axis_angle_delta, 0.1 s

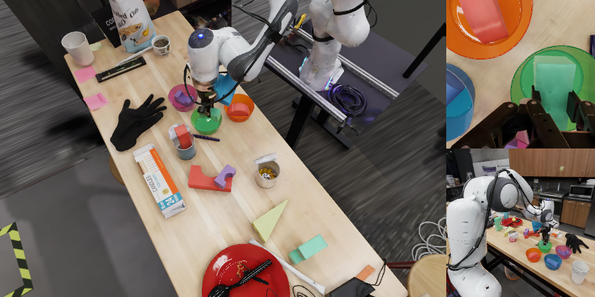R 552 -100 80, -1 2 -100, 88 48 0, 30. Camera 922 392 962, -30 -34 -89, -74 67 -1

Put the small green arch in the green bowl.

position: 1.6 -0.2 -2.1; rotation: -0.65 0.18 0.74 1.2; gripper: 0.0
